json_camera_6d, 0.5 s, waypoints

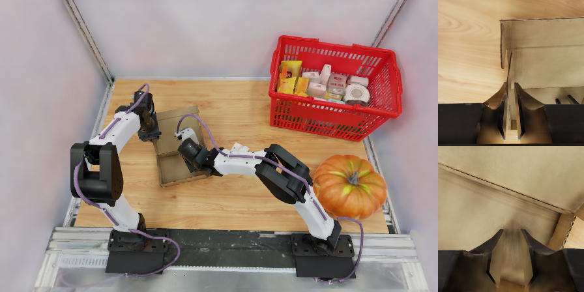R -103 59 1043, -37 -15 92, 84 -48 26, 27. L -249 -30 1016, -5 10 99, 97 -21 7, 10. Camera 952, -2 -50 -87
{"right": {"position": [-0.103, 0.059, 1.043], "rotation": [-0.399, -0.865, -0.305, 0.838, -0.479, 0.262], "gripper": 0.027}, "left": {"position": [-0.249, -0.030, 1.016], "rotation": [-0.217, -0.972, 0.089, 0.975, -0.211, 0.071], "gripper": 0.010}}

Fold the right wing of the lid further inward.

{"right": {"position": [-0.095, 0.070, 1.051], "rotation": [-0.421, -0.869, -0.261, 0.838, -0.483, 0.255], "gripper": 0.027}, "left": {"position": [-0.252, -0.030, 1.018], "rotation": [-0.237, -0.968, 0.086, 0.964, -0.223, 0.145], "gripper": 0.000}}
